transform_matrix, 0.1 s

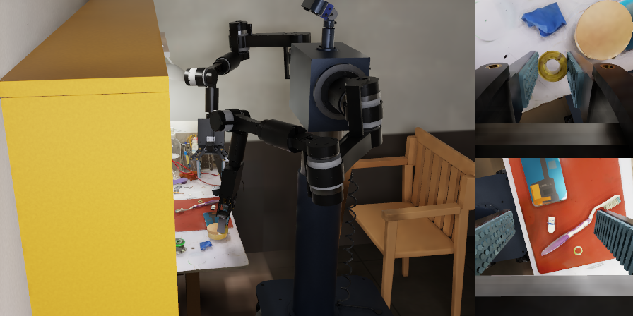R 376 -54 127, 4 25 -97, 99 -17 0, 75. L 357 215 75, 17 -5 -98, -34 -94 -1, 27. Camera 479 1775 866, -10 -93 -34, -99 11 0
right matrix: 0.164 0.986 0.044 0.376 0.952 -0.170 0.254 -0.054 0.258 0.000 -0.966 0.127; gripper: 0.075
left matrix: 0.924 -0.345 0.166 0.357 -0.341 -0.939 -0.052 0.215 0.174 -0.008 -0.985 0.075; gripper: 0.027

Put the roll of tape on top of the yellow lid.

right gripper: 0.077
left matrix: 0.915 -0.369 0.163 0.360 -0.365 -0.929 -0.056 0.205 0.173 -0.008 -0.985 0.073; gripper: 0.023
